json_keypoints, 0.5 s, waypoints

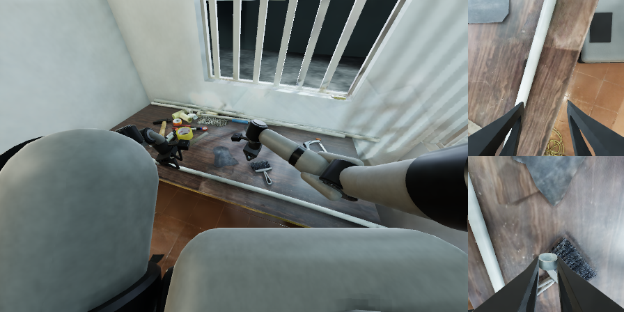R 568 -19 92, 7 15 -99, 90 -44 0, 20. L 508 310 117, 1 -34 -94, -100 2 -1, 50. Base. Camera 63 58 622, 70 0 -72, 0 -100 0
{"right": {"points": [559.4, -36.6, 210.0, 550.4, -9.9, 91.7, 586.3, -27.7, 91.7]}, "left": {"points": [507.2, 351.0, 230.3, 473.3, 310.7, 117.0, 542.8, 309.6, 117.9]}, "base": [0.0, 0.0, 0.000]}

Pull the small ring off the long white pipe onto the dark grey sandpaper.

{"right": {"points": [560.2, -36.5, 210.6, 559.9, -13.5, 92.4, 577.9, -22.3, 92.4]}, "left": {"points": [508.1, 350.9, 230.2, 473.8, 310.9, 116.8, 544.0, 309.7, 117.7]}, "base": [20.8, 11.9, 0.046]}
